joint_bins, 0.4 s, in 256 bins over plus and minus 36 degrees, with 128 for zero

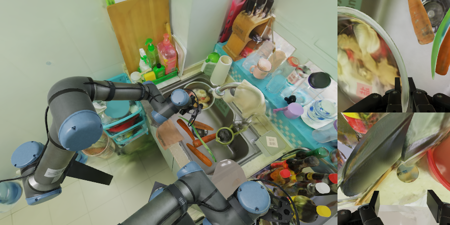R joints -126 -54 -145 -54 69 51, 100 -654 176, 0 -44 -90, -100 0 0, 65. L joints -130 -135 -86 -26 98 71, 543 -278 17, 39 -15 -91, -85 31 -42, 11. Camera 26 -315 945, 43 14 -89, 31 -95 0

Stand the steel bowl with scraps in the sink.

128 128 128 128 128 128 187 136 90 139 152 117 149 1
